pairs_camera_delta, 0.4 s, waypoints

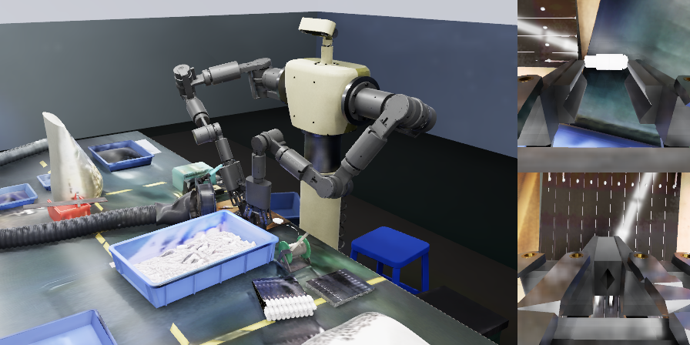R -52 159 2029, 31 95 10, -58 27 -76, 0. L -3 208 1907, -1 90 44, 78 28 -55, 34. Camera 878, 0 -94 -34

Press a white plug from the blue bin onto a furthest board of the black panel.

R: position x=+0 y=+0 z=+0 rotation rx=+0.0 ry=+0.1 rz=+0.0 | L: position x=+0 y=+1 z=+1 rotation rx=+0.0 ry=+0.1 rz=+0.2 grip=+11
